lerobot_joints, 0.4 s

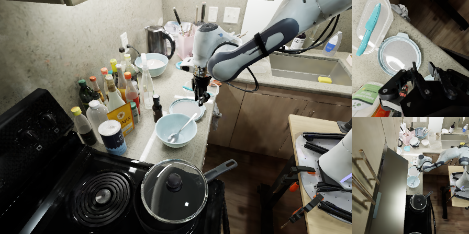R joints -1 19 -8 -114 -3 135 -42, 611 -100 129, 3 -10 -99, -61 78 -10, 36. Camera 511 591 686, 21 -69 -69, -96 -29 0
{"j1.pos": -0.5, "j2.pos": 18.7, "j3.pos": -7.6, "j4.pos": -113.6, "j5.pos": -3.4, "j6.pos": 135.4, "j7.pos": -42.1, "grip.pos": 41}

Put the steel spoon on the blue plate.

{"j1.pos": 7.3, "j2.pos": 29.4, "j3.pos": -4.8, "j4.pos": -94.2, "j5.pos": -9.3, "j6.pos": 115.9, "j7.pos": -42.6, "grip.pos": 40}
